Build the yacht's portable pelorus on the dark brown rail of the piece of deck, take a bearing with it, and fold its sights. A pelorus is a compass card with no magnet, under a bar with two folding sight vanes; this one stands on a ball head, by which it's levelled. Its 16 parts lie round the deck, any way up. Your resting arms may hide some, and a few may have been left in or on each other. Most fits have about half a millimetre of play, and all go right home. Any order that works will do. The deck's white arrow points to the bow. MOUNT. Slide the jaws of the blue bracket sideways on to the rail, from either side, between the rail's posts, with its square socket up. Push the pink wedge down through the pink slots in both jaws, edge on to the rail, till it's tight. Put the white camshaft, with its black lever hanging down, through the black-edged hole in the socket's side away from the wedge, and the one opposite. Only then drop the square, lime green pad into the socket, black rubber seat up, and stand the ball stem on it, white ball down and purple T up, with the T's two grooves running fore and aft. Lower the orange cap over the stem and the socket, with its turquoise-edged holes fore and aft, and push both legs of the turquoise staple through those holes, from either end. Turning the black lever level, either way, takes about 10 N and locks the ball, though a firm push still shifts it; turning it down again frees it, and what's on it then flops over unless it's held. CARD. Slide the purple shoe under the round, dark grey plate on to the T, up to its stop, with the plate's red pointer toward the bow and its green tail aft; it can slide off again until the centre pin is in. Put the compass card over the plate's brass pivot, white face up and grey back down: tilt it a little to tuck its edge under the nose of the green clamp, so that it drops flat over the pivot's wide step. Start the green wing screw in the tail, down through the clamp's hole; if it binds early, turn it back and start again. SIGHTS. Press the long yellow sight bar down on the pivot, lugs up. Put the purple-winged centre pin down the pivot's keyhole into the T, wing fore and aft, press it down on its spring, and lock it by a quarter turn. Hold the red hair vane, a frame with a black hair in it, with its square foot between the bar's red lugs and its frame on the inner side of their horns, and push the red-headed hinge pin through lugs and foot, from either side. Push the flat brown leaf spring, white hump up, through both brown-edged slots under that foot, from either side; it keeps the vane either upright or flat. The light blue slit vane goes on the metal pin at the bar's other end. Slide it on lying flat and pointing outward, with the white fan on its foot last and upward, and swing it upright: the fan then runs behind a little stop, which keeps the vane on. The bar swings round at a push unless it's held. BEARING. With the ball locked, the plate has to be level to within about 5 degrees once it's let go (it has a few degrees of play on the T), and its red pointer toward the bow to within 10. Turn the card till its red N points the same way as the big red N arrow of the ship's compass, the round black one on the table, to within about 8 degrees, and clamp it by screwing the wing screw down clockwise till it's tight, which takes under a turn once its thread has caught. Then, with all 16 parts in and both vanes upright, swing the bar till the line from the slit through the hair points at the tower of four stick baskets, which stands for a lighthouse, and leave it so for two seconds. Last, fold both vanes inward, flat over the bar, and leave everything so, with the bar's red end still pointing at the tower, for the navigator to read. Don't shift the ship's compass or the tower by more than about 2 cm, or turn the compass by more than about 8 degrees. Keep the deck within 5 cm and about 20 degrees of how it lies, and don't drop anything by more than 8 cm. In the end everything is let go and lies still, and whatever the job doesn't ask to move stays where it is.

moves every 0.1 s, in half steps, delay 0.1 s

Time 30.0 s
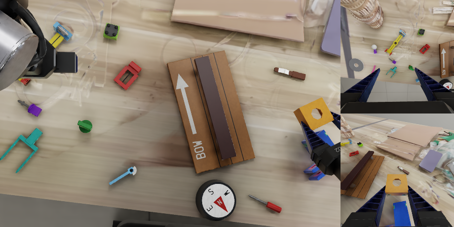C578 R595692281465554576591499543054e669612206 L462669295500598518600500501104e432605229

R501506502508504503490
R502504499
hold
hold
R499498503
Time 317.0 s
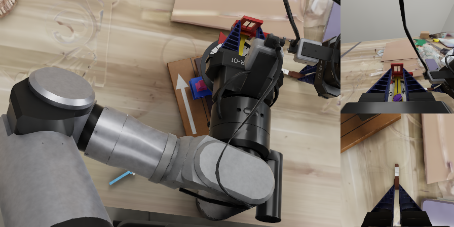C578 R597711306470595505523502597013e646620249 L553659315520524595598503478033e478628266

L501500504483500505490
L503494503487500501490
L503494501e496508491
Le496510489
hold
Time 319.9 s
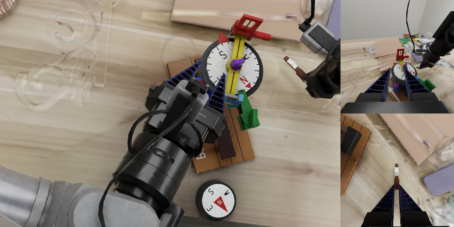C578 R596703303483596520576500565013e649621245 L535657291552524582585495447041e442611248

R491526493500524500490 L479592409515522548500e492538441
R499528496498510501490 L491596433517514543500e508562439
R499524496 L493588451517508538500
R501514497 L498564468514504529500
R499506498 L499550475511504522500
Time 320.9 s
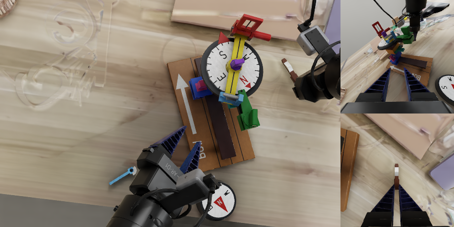C578 R595708302486596523586500551013e646625243 L532681271553535578567540437041e443622232

R498504501
R498510501502500499490
R500510500
R500510496
R502508499
R499508498
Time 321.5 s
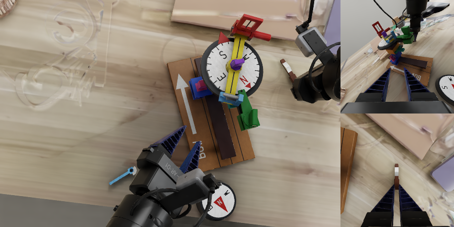C578 R595710302486596523586500551013e646626243 L532681271552535578567540437041e443622232

R500506500
R499506498
R500506500
R499504498
R500500500
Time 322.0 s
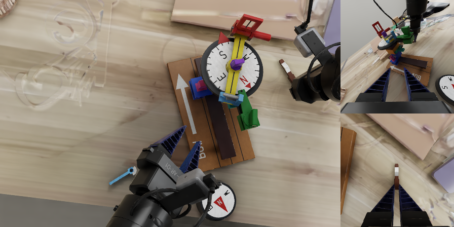C578 R594711302486596524586500551013e645626243 L532681271552535578567540437041e443622232

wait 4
R500500500500500500514
R500500500500500500508
R500500500500500500506
hold
hold
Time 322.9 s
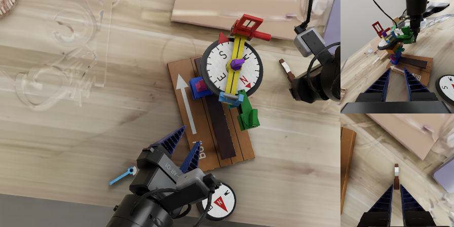C578 R594711302486596523586500551021e646626241 L532681271552535578567540437041e443622232

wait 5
R504470494503500501500
R506442489
R516444485526500516500
R516460481549502530500
R516486470529502519513
R502494482507500506513
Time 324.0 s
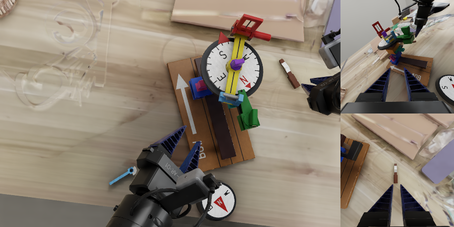C578 R597701299476588542586500551024e657623229 L532681271552535578567540437041e443622232

R500494506503500501508
R503498503
R504498500
R504498500
R504500500
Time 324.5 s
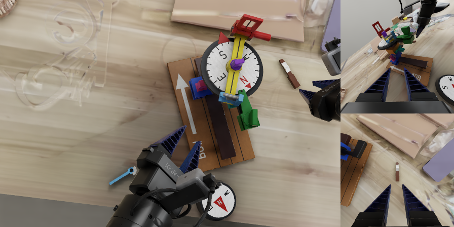C578 R596700298474586543586500551033e658623226 L532681271552535578567540437041e443622232

hold
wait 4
R497512508499500498492
R493524514499498498492
R488520509498498501495
R491518506
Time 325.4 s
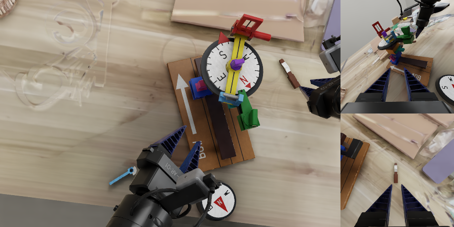C578 R597703300475587543586499551027e657624227 L532681271552535578567540437041e443622232

R488520509
R488520507
R490516506
R491512504500498500500
R490512502
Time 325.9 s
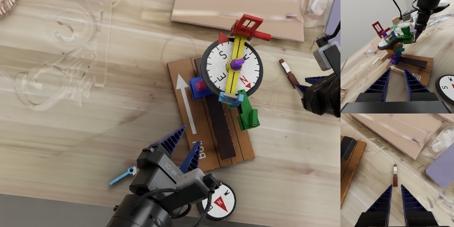C578 R596707302475587543586500551027e655626228 L532681271552535578567540437041e443622232

R490512502
R492512501
R492510501
R492510501
R492506501500498500473
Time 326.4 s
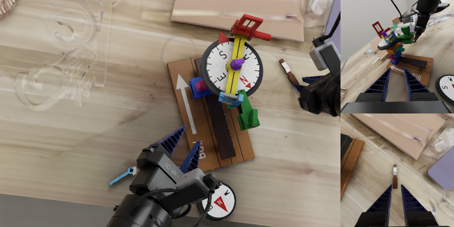C578 R595709303475587543586500551027e654627229 L532681271552535578567540437041e443622232

R494502500500498500473
R491500499500498500487
R492502497500500500487
R492502497498500501487
R491502495
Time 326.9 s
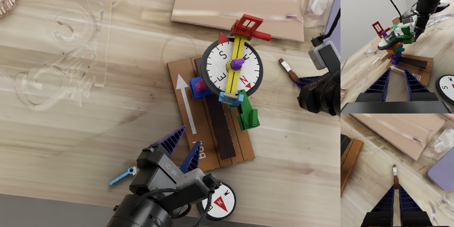C578 R595710303475587543586499551014e653628229 L532681271552535578567540437041e443622232

R496500500
hold
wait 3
R501468497502504499490
R502434495503508501490
R503468501503506501490
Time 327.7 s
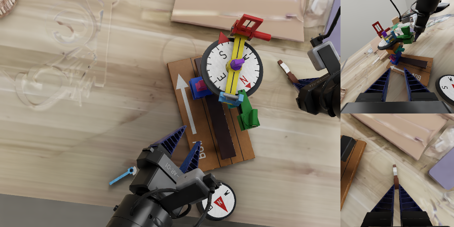C578 R594706302476587543587500550014e653628229 L532681271552535578567540437041e443622232

R503524501
R502532495
R500512496
hold
hold
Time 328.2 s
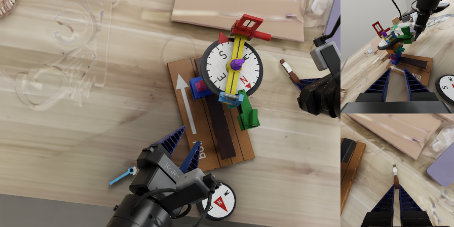C578 R595707302477587544588499548014e653628228 L532681271552535578567540437041e443622232

R501504502503506501490
R501508502505512502490
R499510498503512503490
R497506499501508502490
R498504501
R500506500
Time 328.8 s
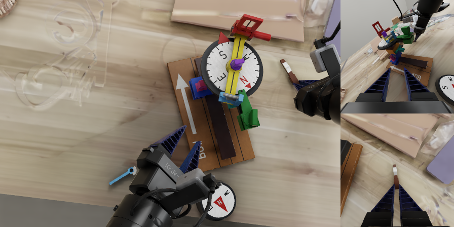C578 R594709302479585547591499542014e652630225 L532681271552535578567540437041e443622232

R503506501
R500504500
R500504500
hold
hold
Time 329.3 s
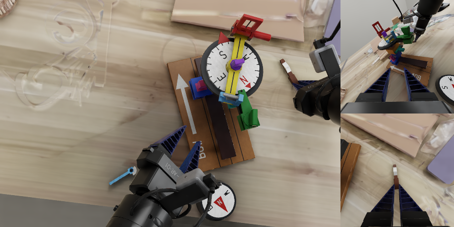C578 R595710302479585548591499541014e651631225 L532681271552535578567540437041e443622232

R500500500
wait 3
R500500500500500500514
R500500500500500500508
R500500500500500500506
hold
hold
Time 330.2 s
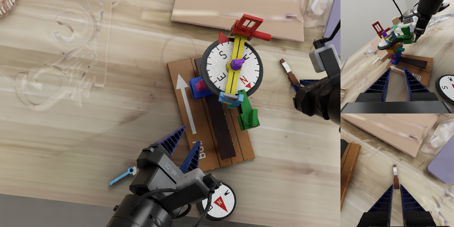C578 R595710302479585548591499541022e652630225 L532681271552535578567540437041e443622232

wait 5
R503480492
R508460482
R515450483498488501500
R515450483496476500500
R514466499499484498513
R506486504502496499513
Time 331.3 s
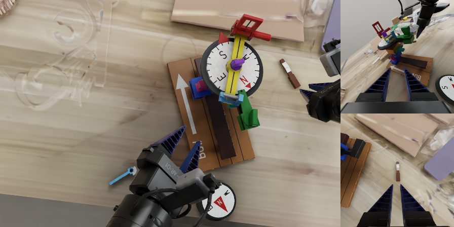C578 R596701298474587543587501550024e657625225 L532681271552535578567540437041e443622232

R503498503502500499508
R505500502
hold
hold
hold
hold
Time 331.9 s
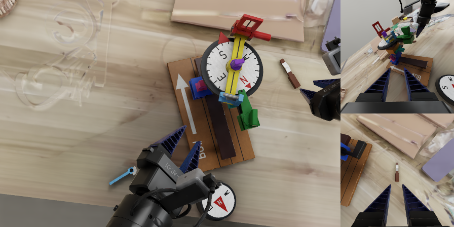C578 R596700298474586544586500551034e658624225 L532681271552535578567540437041e443622232

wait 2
R496514506499500498492
R494526511499500498492
R490530513499498498495
R492524512
R490518508
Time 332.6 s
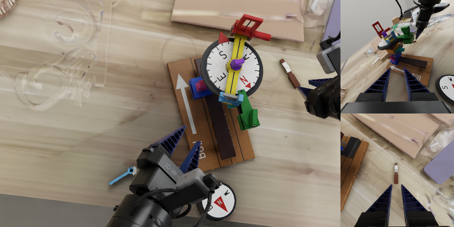C578 R596705300476587543586499551027e656626226 L532681271552535578567540437041e443622232

R492514507
R493514505
R493512505
R491512506
R492512507
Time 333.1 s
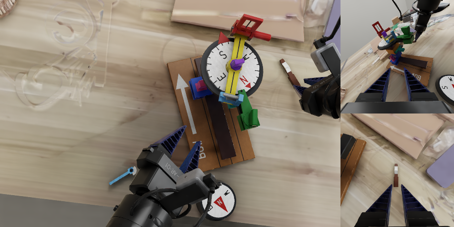C578 R595708302476587543586499551027e654627227 L532681271552535578567540437041e443622232

R493510505
R494506502
R494502500
R494500500
R494500500
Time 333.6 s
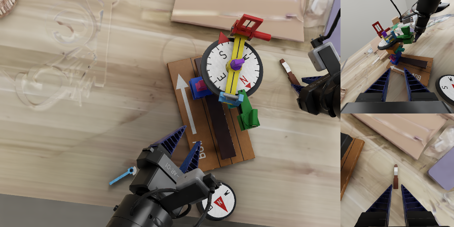C578 R595709302476587543586499551027e653628228 L532681271552535578567540437041e443622232

R494500500
hold
hold
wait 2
R500504500
R500506500502502499500
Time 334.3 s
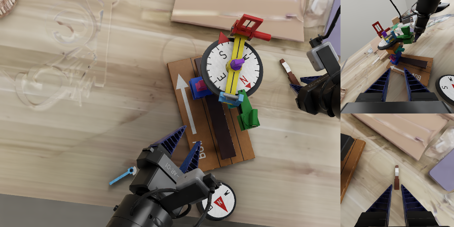C578 R594709302475587543586499551027e653629228 L532681271552535578567540437041e443622232

R500504500502502499473
R499502496501500502473
R499500498501500502486
R502500499500500500488
R502500499500500500488
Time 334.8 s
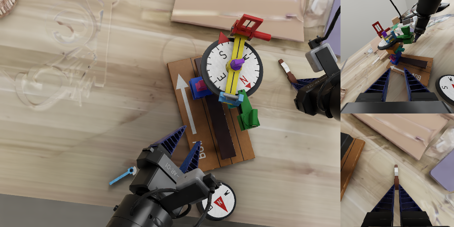C578 R594710303475586544586498551013e652629228 L532681271552535578567540437041e443622232

R502500499500500500488
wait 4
R500466500500504500490
R502432499499506503490
R498468505
R498522505501502502490
R497534497
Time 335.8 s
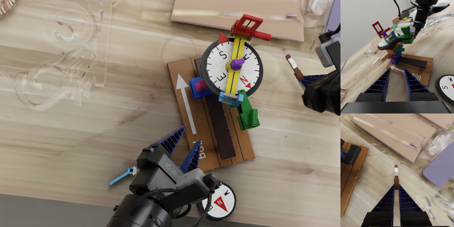C578 R595704303476586545588499548013e654627228 L532681271552535578567540437041e443622232

R495512498
R496500501
R494500502
R494500502
R494500500
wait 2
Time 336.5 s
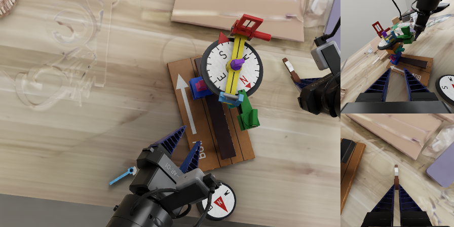C578 R595707302476586544588500548013e653629227 L532681271552535578567540437041e443622232

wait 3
R500504500
R500510500
R502512499
R502510499
R502510499
R502508499
